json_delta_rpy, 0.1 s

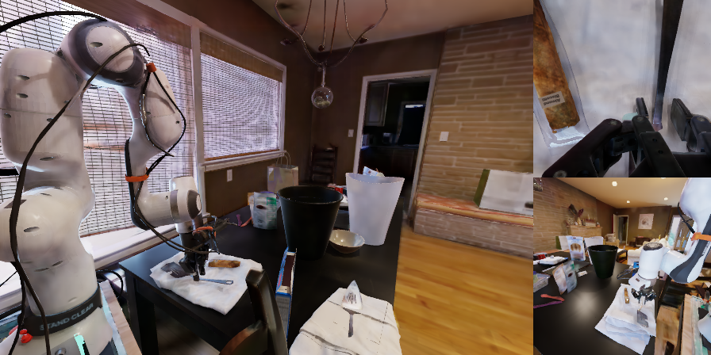R 331 37 40, 6 -16 -98, -91 -42 2, 30. Camera 1 -601 537, 70 68 -21, 70 -71 2

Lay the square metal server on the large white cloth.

{"arm": {"grip": 0.34}}
